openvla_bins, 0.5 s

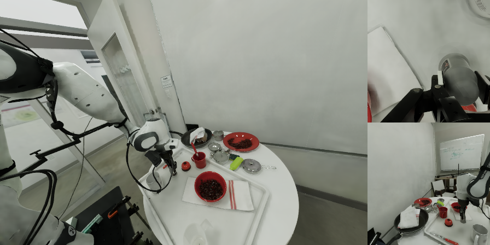R -70 292 640, 24 90 36, -64 -13 76, 37. Camera 592, -25 -89 -38

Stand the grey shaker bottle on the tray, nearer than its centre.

135 154 77 129 129 128 0
